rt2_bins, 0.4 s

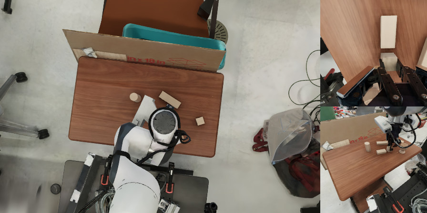R 546 -50 28, 1 0 -100, 96 -26 1, 29. Camera 546 -41 1333, 4 1 -100, 17 -99 0

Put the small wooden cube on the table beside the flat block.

0 128 128 128 128 128 128 255
